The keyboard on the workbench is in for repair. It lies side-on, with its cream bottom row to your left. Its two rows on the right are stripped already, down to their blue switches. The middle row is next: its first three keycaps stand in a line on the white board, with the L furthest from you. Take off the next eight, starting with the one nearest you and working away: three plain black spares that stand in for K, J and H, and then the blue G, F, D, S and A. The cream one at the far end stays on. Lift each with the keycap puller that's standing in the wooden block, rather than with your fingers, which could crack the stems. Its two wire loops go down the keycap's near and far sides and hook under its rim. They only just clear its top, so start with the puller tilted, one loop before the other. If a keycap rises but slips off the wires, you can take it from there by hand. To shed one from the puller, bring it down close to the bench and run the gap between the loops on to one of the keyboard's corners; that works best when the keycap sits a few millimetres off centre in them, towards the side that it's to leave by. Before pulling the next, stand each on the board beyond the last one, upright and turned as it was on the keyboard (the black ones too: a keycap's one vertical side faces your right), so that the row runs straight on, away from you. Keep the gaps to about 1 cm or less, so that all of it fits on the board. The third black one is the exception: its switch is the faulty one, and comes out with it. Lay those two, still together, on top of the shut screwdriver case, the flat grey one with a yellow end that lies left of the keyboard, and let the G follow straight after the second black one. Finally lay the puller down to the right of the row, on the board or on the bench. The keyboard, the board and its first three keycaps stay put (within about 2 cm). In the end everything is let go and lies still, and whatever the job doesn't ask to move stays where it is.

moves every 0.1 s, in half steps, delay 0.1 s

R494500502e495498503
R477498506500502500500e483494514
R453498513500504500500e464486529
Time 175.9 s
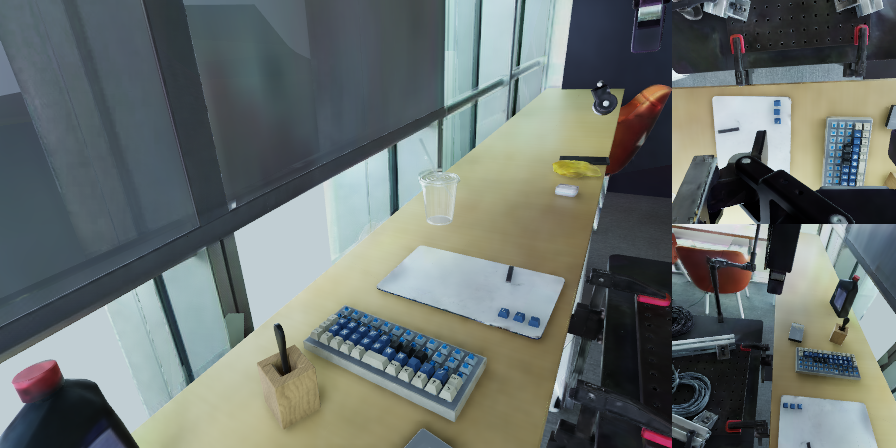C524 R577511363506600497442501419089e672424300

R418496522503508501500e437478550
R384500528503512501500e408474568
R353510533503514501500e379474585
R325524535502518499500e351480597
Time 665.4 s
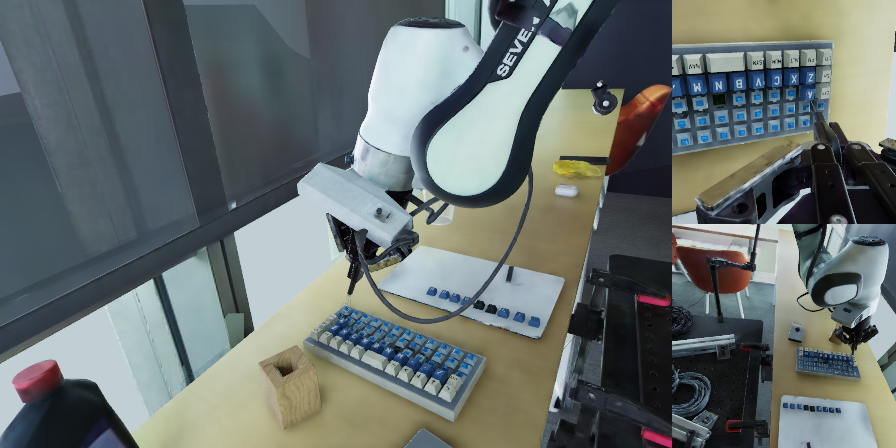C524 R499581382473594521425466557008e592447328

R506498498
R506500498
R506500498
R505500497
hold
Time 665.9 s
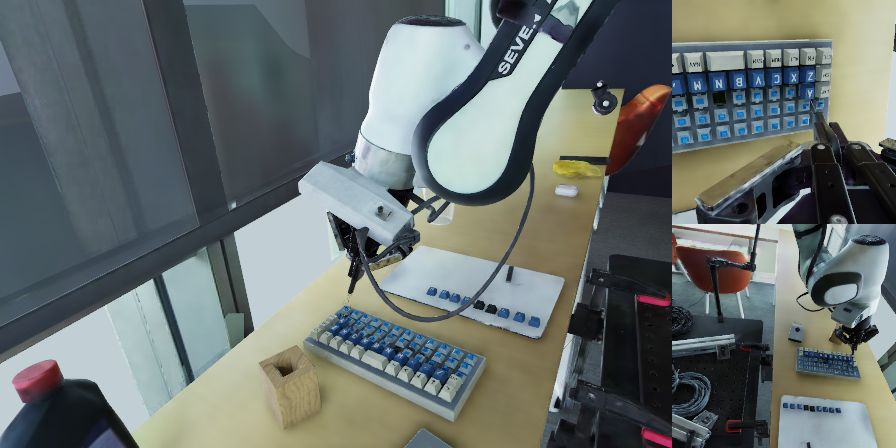C524 R500581383473594521425466557008e592447328

hold
hold
R500506500
R501512502
R502518503
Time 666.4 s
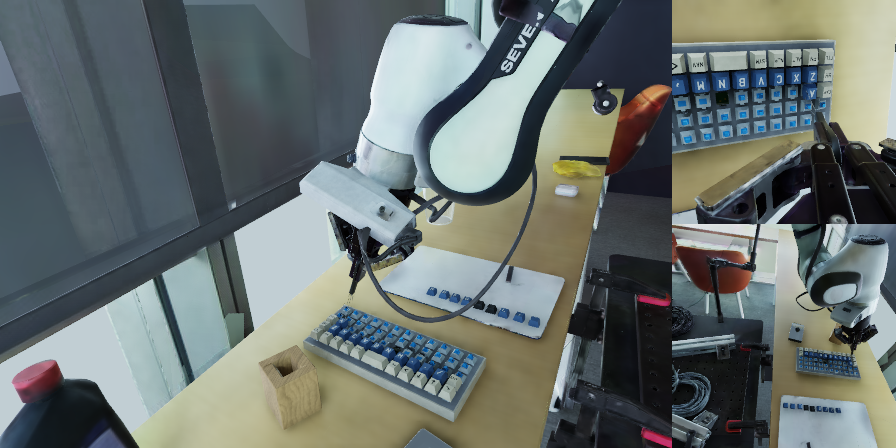C524 R500581382473594520425466557008e593446328

R501518504500502500493
R498516504
R496514505
R493512505
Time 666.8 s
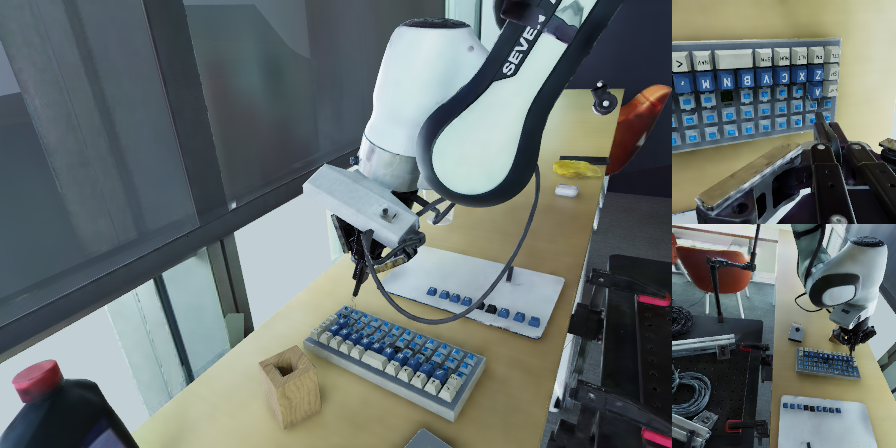C524 R501582382474594520425467558008e593447329

R493512505
R492512506
R492510506
R492508506
R491506504
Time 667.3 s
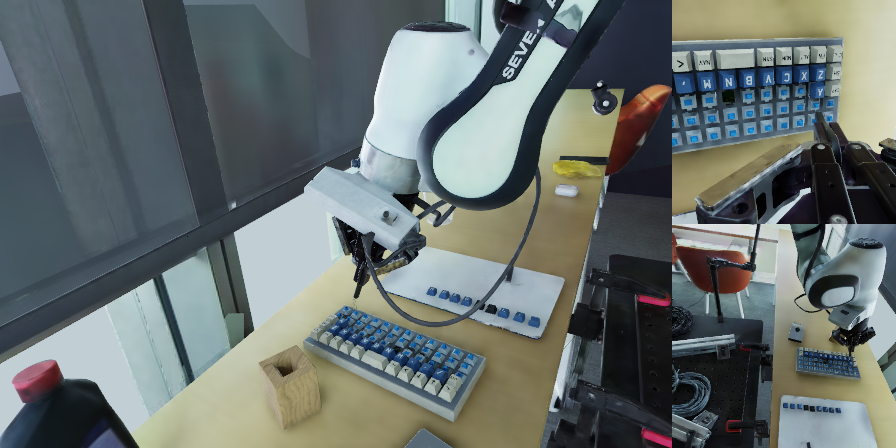C524 R502583382474594520425467558008e592447329

R491502504
R491500504
R492498503
R496498501
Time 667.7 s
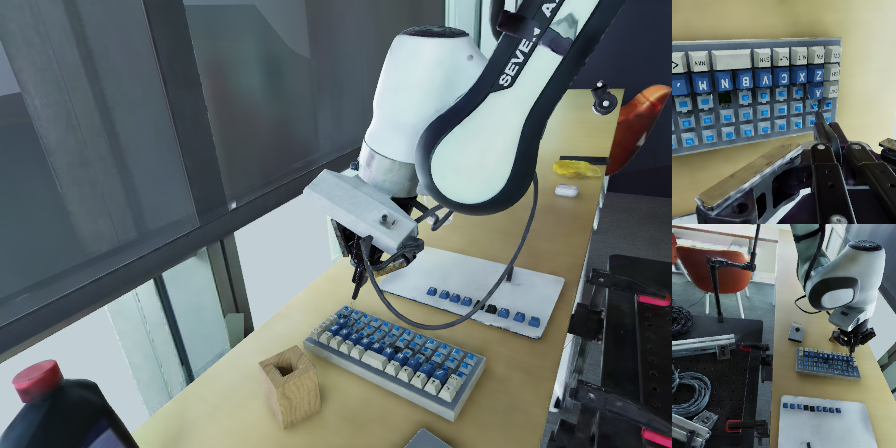C524 R501583382473594521426466558008e592448329

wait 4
R500500500
R498500501
R495500503
R495500503
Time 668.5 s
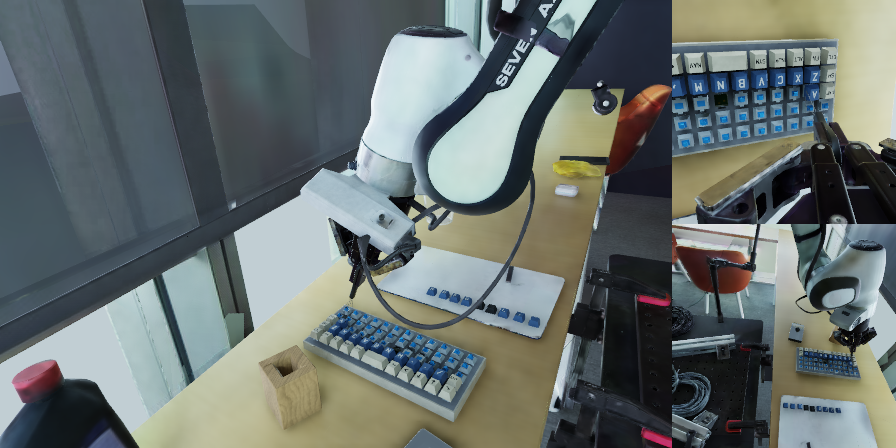C524 R500583383473594521426466557008e591448329

R496502505
R498502504
R499506503
R502510503
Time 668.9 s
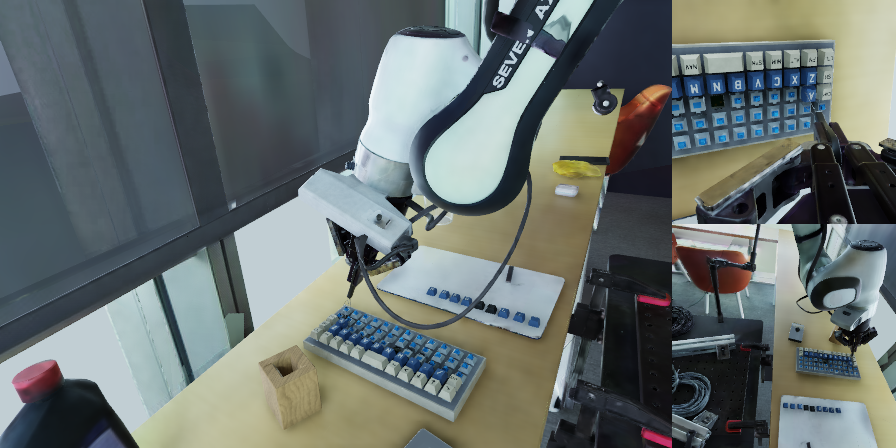C524 R499583383473594521426465557008e591448329

R502512503
R501514504
R496510505494500495493
R491506508490500490493
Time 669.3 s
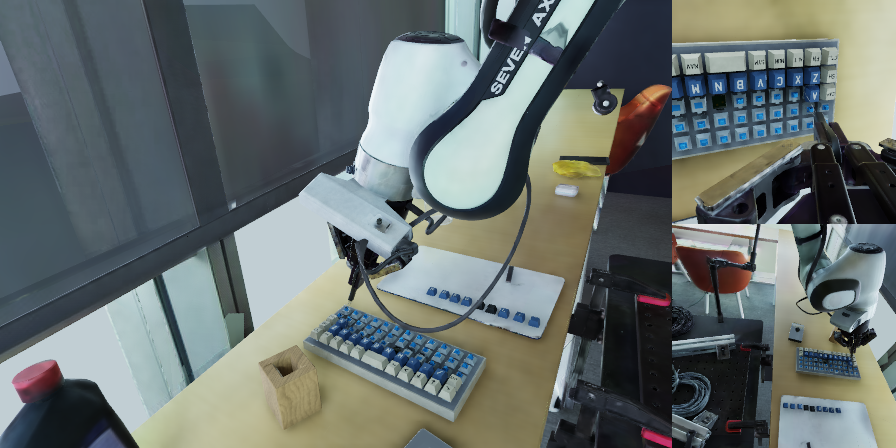C524 R499585383473594521426466558008e590449330

R486502512485500481493
R484498516481500476493
R480498516480498475493
R480500516481496476493
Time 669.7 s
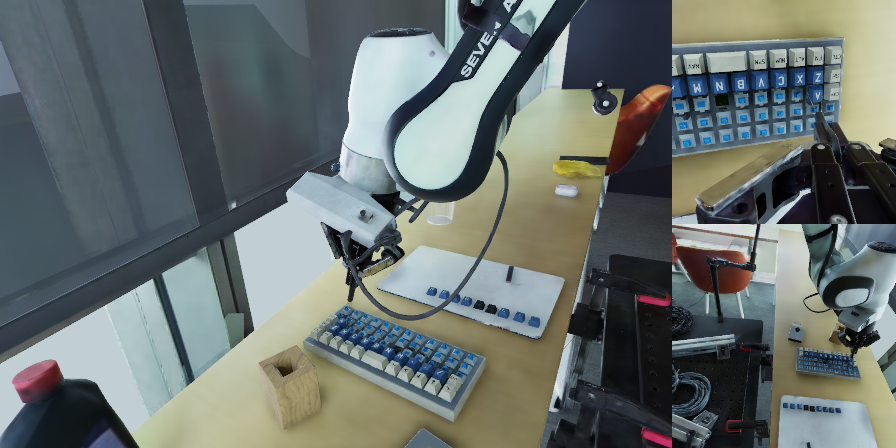C524 R498585384482597515424476561008e590451332

R480504514484496480493
R482506512484496480493
R482508512484496480493
R485506510487496485493
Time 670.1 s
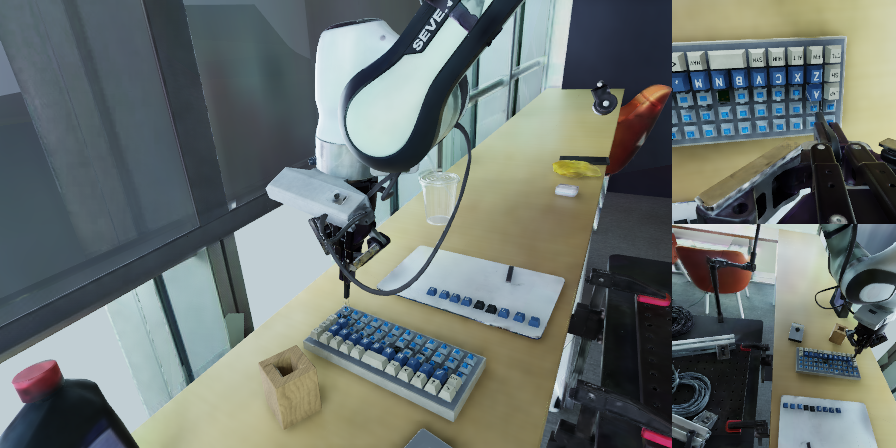C524 R496584386492599507423489562008e588454335

R485506510488496486493
R488506508489496488493
R493506505492496491493
R495504503494496495493
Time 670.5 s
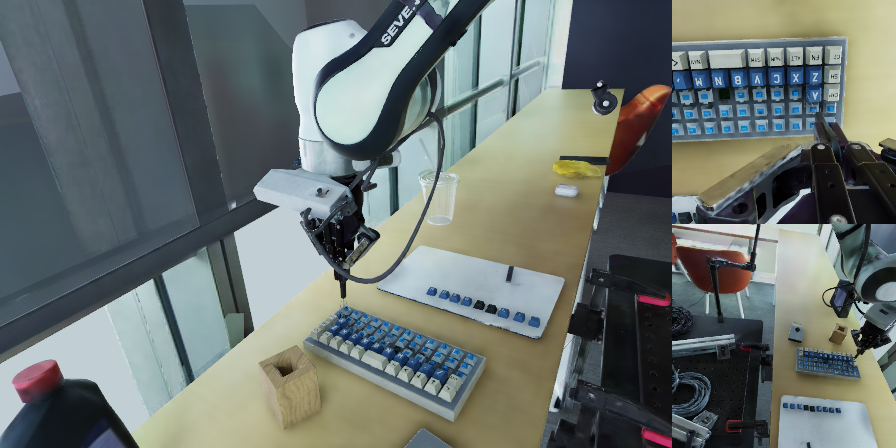C524 R494584387498600502422497563008e586458337

R498502501495496496493
R500502500495496496493
hold
hold
